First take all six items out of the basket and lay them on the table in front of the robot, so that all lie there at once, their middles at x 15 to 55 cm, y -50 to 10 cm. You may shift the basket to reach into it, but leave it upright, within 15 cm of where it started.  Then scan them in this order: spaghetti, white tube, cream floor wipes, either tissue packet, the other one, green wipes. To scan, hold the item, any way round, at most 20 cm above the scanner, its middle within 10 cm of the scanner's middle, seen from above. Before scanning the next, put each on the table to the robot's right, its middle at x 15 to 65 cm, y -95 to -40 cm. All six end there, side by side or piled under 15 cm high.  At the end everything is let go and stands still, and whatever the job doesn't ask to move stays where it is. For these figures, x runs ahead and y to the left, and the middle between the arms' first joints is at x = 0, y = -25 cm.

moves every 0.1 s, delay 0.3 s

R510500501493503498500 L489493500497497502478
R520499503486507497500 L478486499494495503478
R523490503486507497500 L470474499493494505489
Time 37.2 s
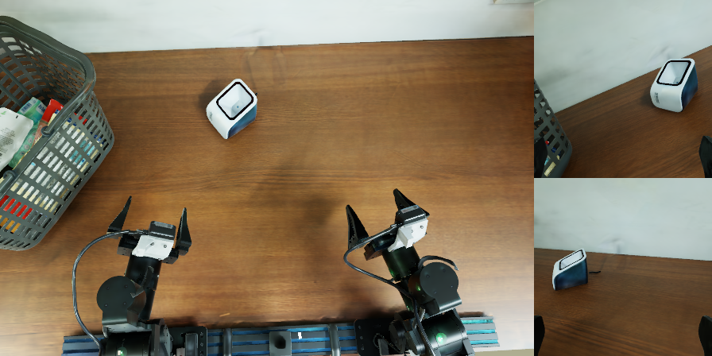C569 R547680310466506594594507533097 L447679307511505599593536488097

R518479502491505498500 L472459498496496507500
R514482502492503498500 L475458498496499508500
R508485501495501499500 L484465499497502508500
R510485502495501498500 L483466500497502508500
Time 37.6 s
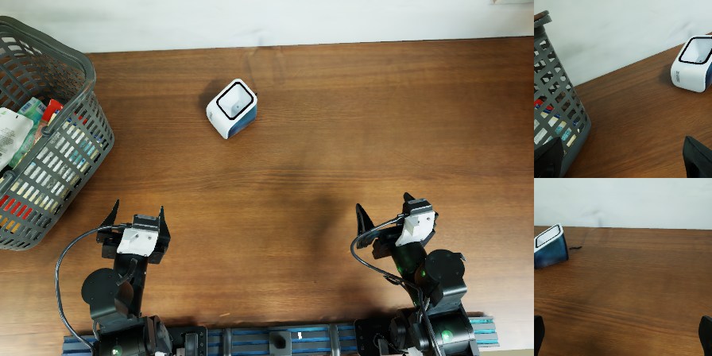C569 R555684311477526594597508522097 L435678307497518598593536496076

R512485502493502498500 L480466500496501508500
R514484503491503497500 L472462499494499509500
R510484503495502498500 L480466500497500509500
R511484504495502497500 L478466501497501509500
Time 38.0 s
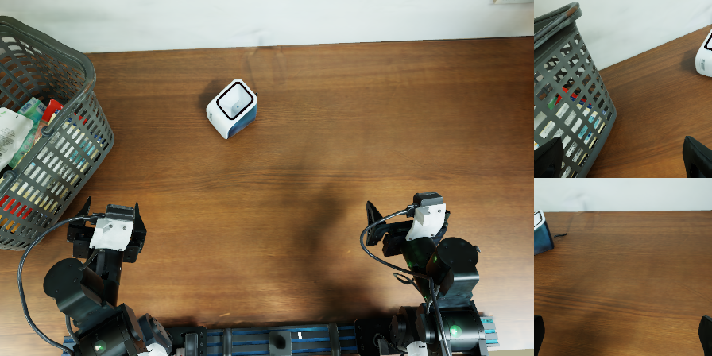C569 R560684311483540590598509515097 L425670306490529595592539498076

R514486504492503497500 L474467500495500509500
R517485505491504496500 L467464500493499509500
R519484506491505496500 L465464499492500509500
R520484506491505496500 L464465499492501508500
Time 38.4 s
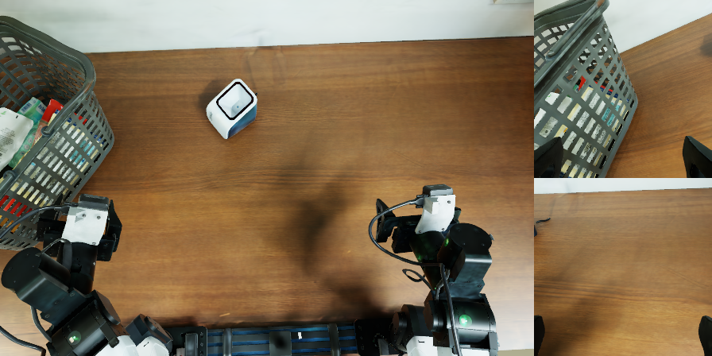C569 R565683311488552585599508509097 L415664305484538591591542499076

R521485506491505496500 L463467499492502508500
R522486506490506495500 L462471498490505506500
R522486507490506494500 L461473496489506505500
R524485507490506494500 L460475497490508505500
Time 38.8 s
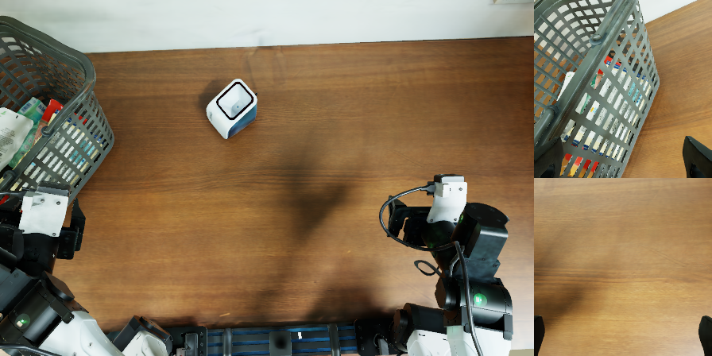C569 R570683311494563577600507503097 L404659303480549585591542497076

R529486507488508493500 L461480496489511501500
R533486507486509492500 L462480494488514499500
R529486508489508492500 L465483493489517497500
R525487507492507493500 L468485493491518497500
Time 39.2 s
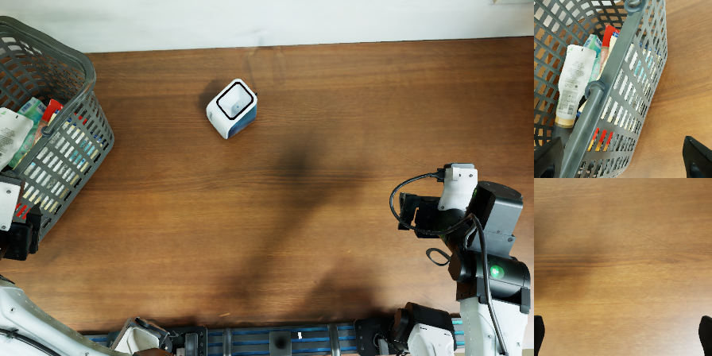C569 R576682311500576565600504496097 L391657300488566574594531487076

R517488505497505495500 L473482492494518497500
R512488504501503496500 L477483494498513503500
R508488504502502497500 L482487498502509507500
R506489504502501497500 L491490500503505507500
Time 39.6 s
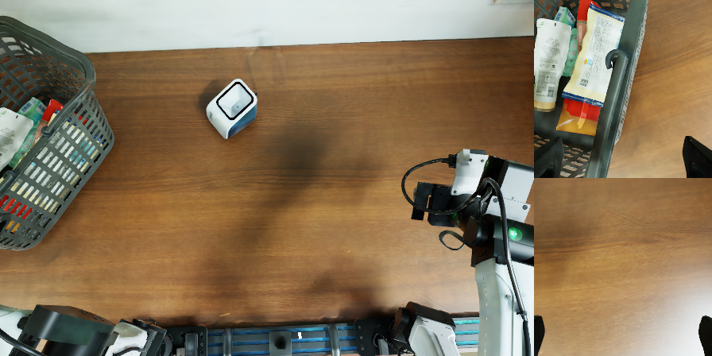C569 R582682312507584553599498489097 L382654296512578561594511468076

R506489504502501497500 L495492501503503505500
R505489504502501498500 L495494501502502503500
R504492503 L495494501502501502500
R503496502 L495494501
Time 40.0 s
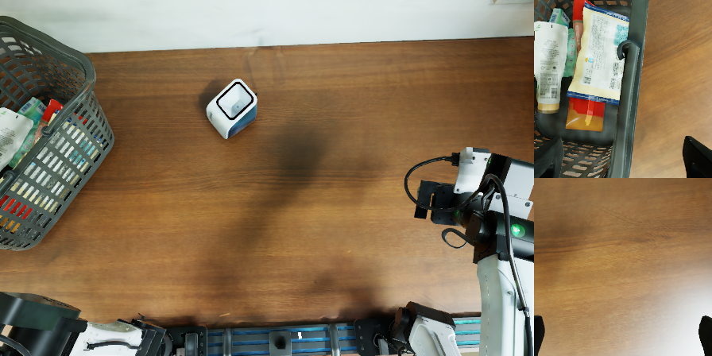C569 R583680313509584554599497489097 L379653295512578561592515463076

R501499500 L497496501
L499497501
L500498501
L500498501
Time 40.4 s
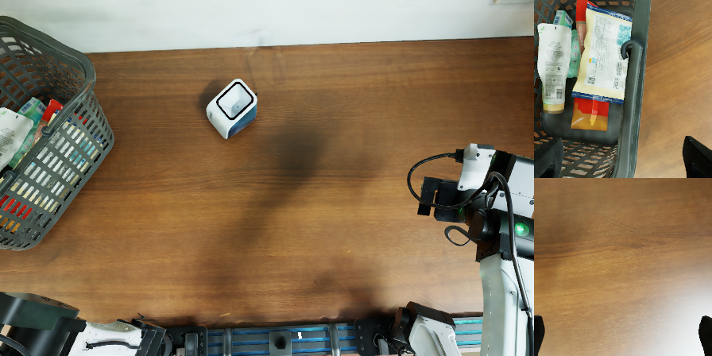C569 R584679313510583554599496488097 L378652295510578561591517463076

L500498501
hold
hold
hold
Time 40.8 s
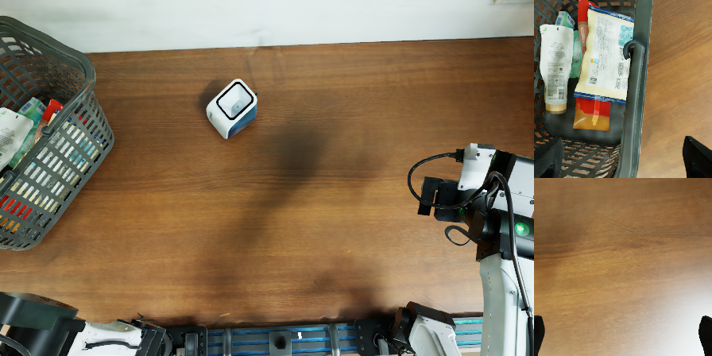C569 R584679313510583554599496488097 L378651295510578562591517463076

hold
L504509508499502500500
L507518515498505500500
L510525519497506499500
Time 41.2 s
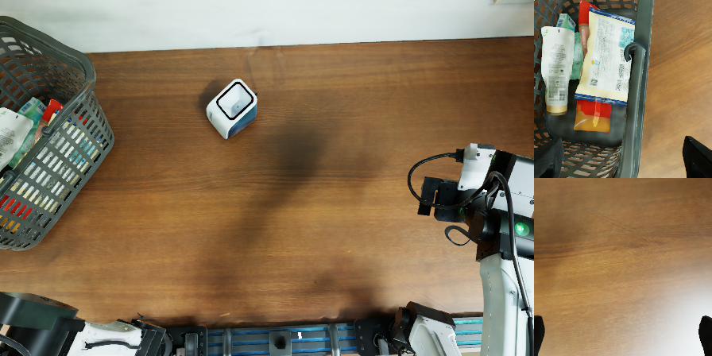C569 R584679313510583554599496488097 L378651295510577563591518463076

L514526519496506499500
L512523515496504499500
L510515507496502500500
L509512505496501500500
L508511505497502501500
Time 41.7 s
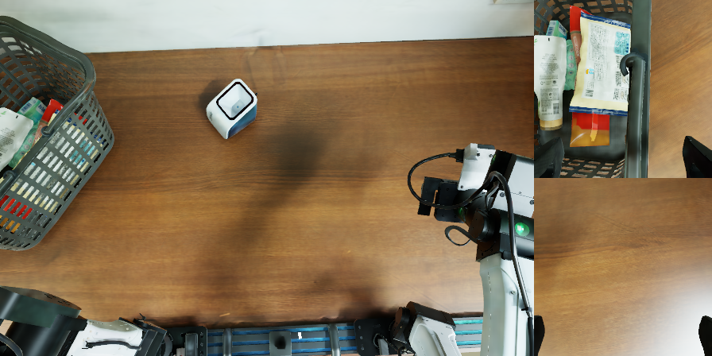C569 R584679313510583554599496488097 L380658302515578561588517456076

L509512506497502501500
L509511505497502501500
L509510505497502501500
L508510505497502502500
